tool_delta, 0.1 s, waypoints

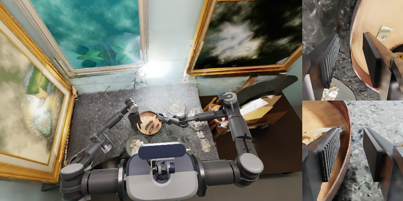R 53 1256 664, -52 64 57, 74 0 67, 26. L -127 1260 542, 13 97 -18, 83 0 56, 26. Camera 1290, -1 84 55, 100 1 0

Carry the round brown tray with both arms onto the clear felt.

R498500502500500501501 L500500500499501500501
